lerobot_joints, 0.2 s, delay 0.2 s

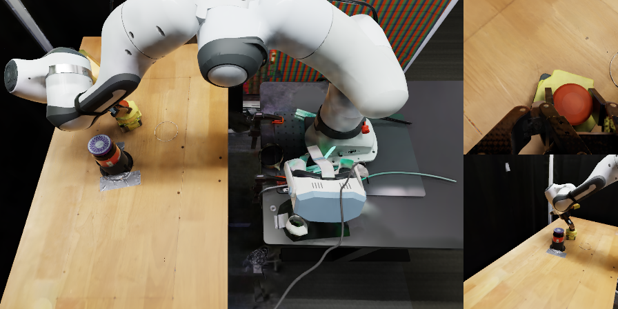R joints 10 54 -11 -69 -15 100 -43, 655 -59 82, -35 -40 -85, -76 65 0, 41. Camera 266 491 865, 3 -45 -89, -100 -6 0
{"j1.pos": 10.2, "j2.pos": 54.2, "j3.pos": -10.5, "j4.pos": -68.7, "j5.pos": -14.6, "j6.pos": 99.5, "j7.pos": -42.7, "grip.pos": 47}

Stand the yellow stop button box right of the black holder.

{"j1.pos": 10.5, "j2.pos": 53.5, "j3.pos": -10.7, "j4.pos": -69.8, "j5.pos": -14.8, "j6.pos": 100.2, "j7.pos": -42.2, "grip.pos": 76}
